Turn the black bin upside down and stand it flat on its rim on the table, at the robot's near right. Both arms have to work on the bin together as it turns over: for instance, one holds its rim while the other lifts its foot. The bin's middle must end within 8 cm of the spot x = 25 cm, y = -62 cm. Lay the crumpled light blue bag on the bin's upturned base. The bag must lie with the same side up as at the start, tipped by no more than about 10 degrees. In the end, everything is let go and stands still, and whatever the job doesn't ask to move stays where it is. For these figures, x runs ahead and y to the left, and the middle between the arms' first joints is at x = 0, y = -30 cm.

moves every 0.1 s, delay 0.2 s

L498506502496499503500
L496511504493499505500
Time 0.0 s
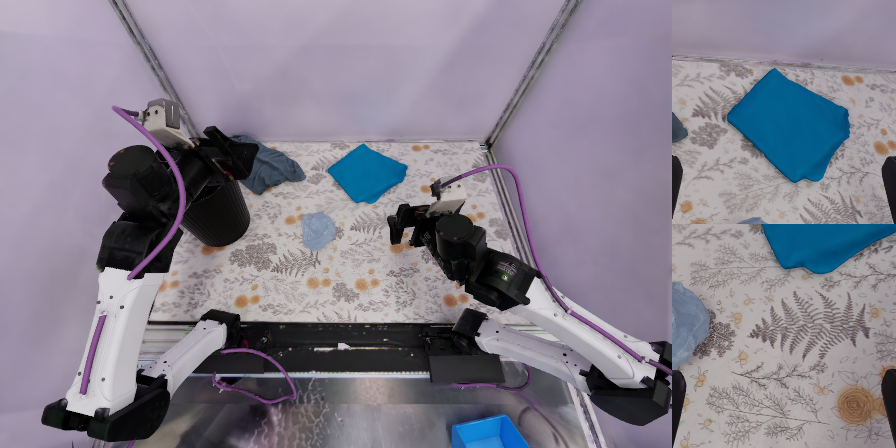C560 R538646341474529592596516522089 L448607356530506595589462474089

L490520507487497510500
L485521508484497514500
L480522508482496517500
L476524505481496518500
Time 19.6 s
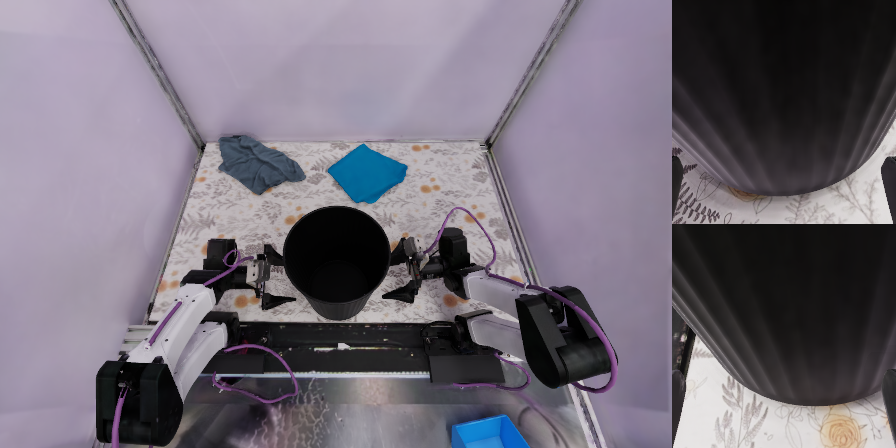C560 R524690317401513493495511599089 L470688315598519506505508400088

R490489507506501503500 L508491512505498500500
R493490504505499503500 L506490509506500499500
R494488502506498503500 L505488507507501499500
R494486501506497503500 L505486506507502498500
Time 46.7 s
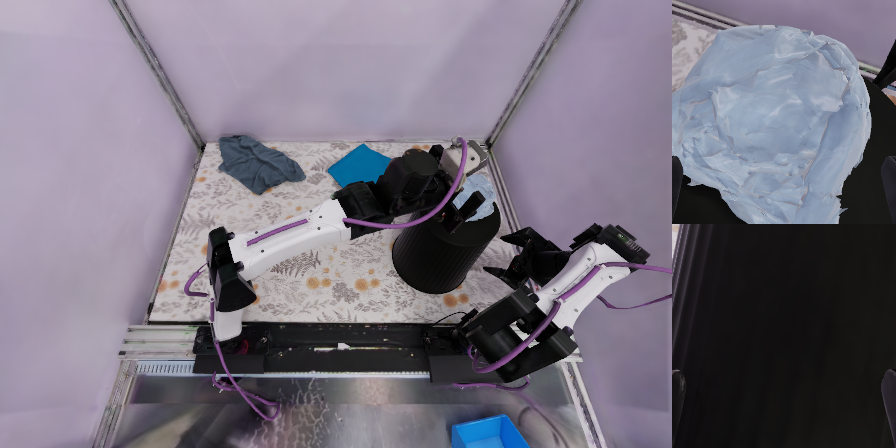C560 R594669323478590538441519421089 L561625341590522539540500408089

L473510489497500508500
L481517492496500509500
L485519494496500509500
L487518495497500508500
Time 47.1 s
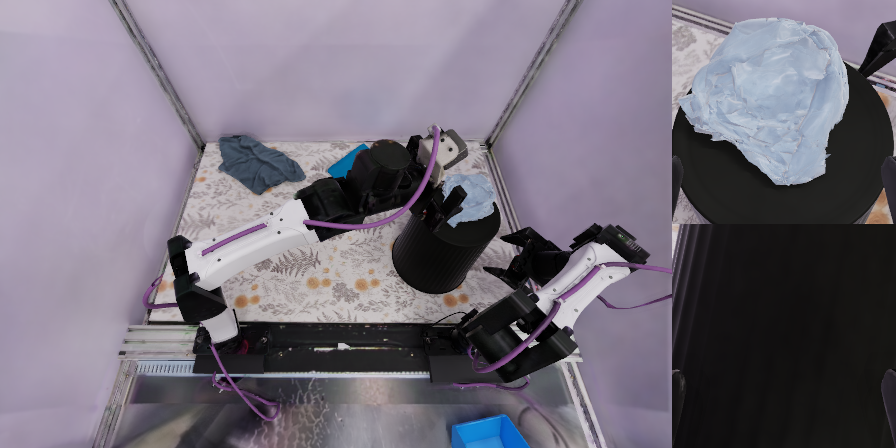C560 R594669323478590538441519421089 L550616336590520539540500408089

L488518495497500507500
L489516495498500506500
L491513496498500506500
L492513496498500506500
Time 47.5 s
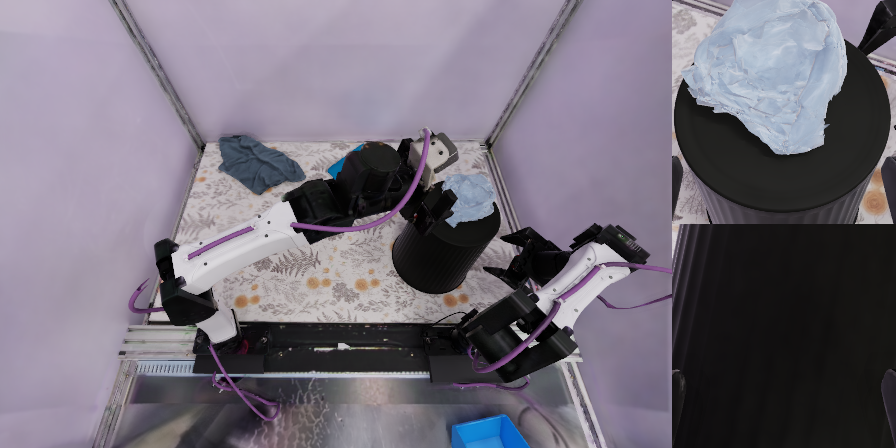C560 R594669323478590538441519421089 L546616334589522539540500408089

L492513497498500506500
L493515497498500506500
L495516498498500506500
L498517499498500506500
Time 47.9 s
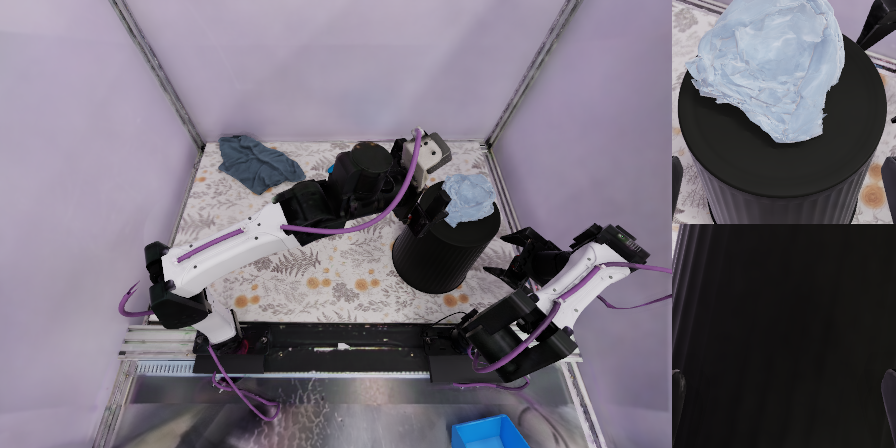C560 R594669323478590538441519421089 L543615333590522539540500408089

L500518500498500506500
L501518500498500506500
L501518500498500506500
L501516500498500506500
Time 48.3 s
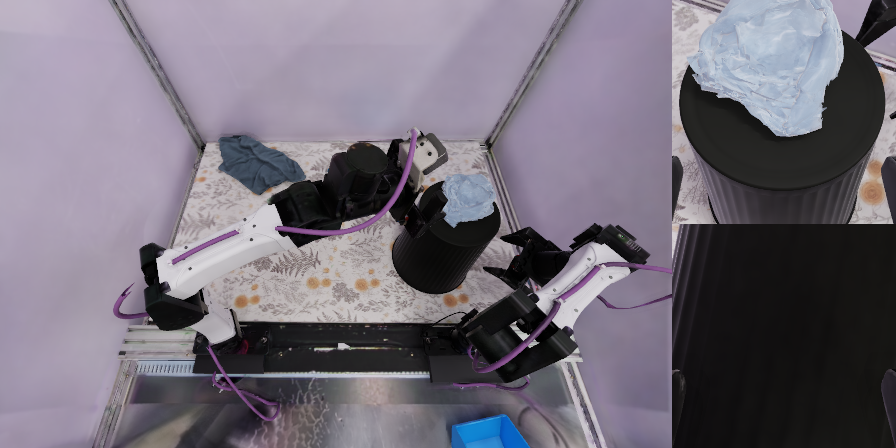C560 R594669323478590538441519421089 L542615333590522539540500408089

L501515500498500506500
L502513501498500505500
L502509501499500503500
L503505502
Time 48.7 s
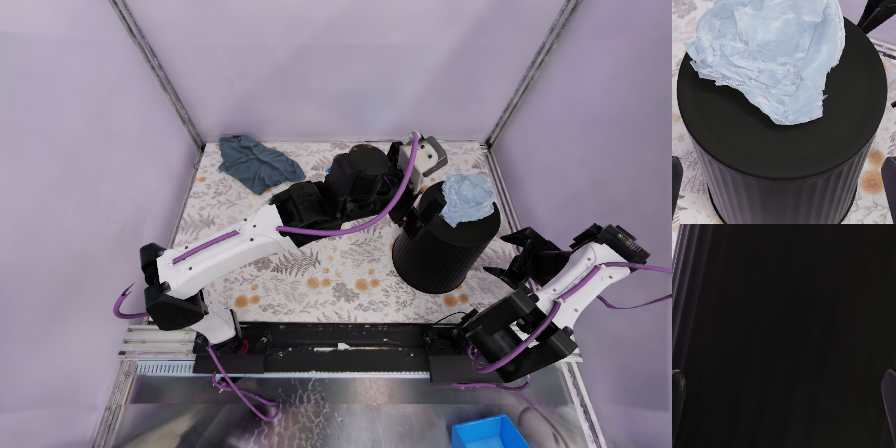C560 R594669323478590538441519421089 L541617332589525539540500408089

L504503502
L504502502
L503500501
L501496501
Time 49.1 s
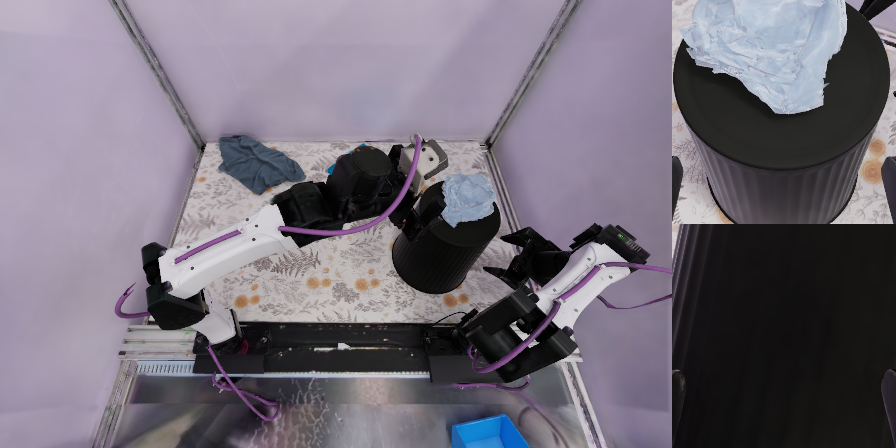C560 R594669323478590538441519421089 L541619332588528538540500408089

L500494500
L500494500
L500494500
L500494500
L500494500
L500494500
L500494500
L500495500
L500497500
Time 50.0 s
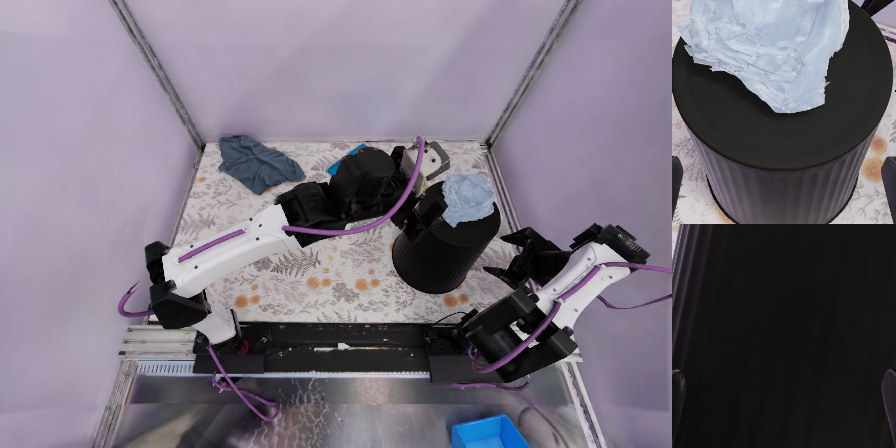C560 R594669323478590538441519421089 L542620332588528538540500408089

L500498500
L500498500
L500498500
hold
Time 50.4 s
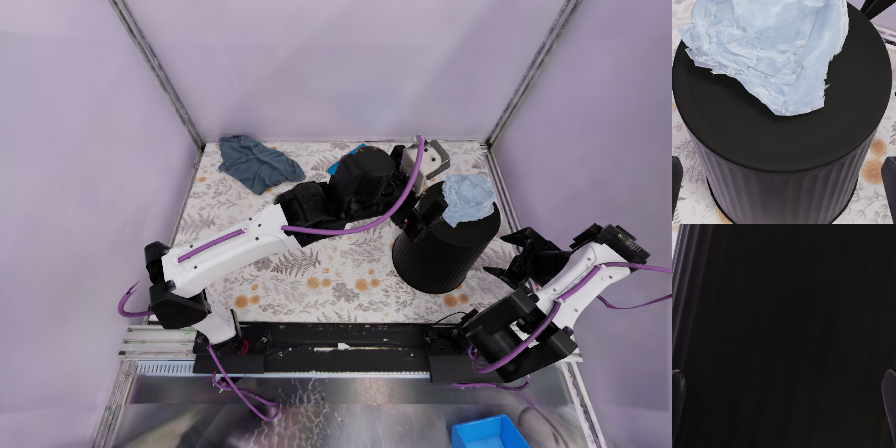C560 R594669323478590538441519421089 L542620332588528538540500408089

hold
hold
hold
hold
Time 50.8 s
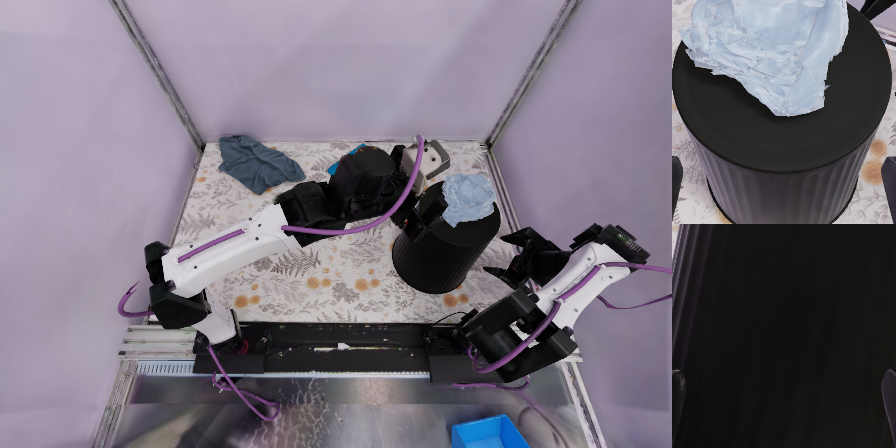C560 R594669323478590538441519421089 L542620332588528538540500408089

done
